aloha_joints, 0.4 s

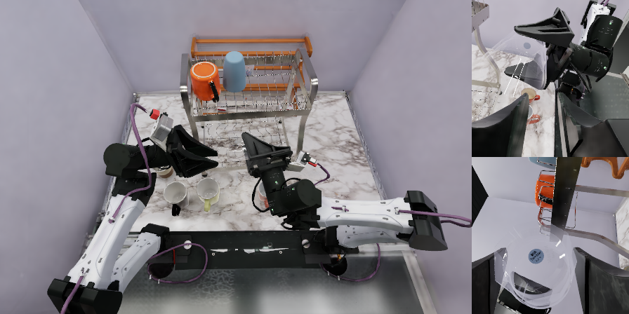R joints 78 70 43 52 63 62, 205 1 370, 96 21 17, 18 -5 -98, 75. L joints -13 48 44 33 70 -42, 159 98 377, 8 -99 15, -97 -4 25, 35. Camera -113 42 855, 49 -1 -87, -1 -100 0
[-0.230, 0.837, 0.766, 0.572, 1.229, -0.732, 0.40, 1.359, 1.220, 0.758, 0.905, 1.100, 1.082, 0.85]

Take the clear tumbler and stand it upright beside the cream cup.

[-0.294, 0.848, 0.813, 0.414, 1.142, -0.614, 0.49, 1.360, 1.221, 0.757, 0.905, 1.098, 1.082, 0.39]
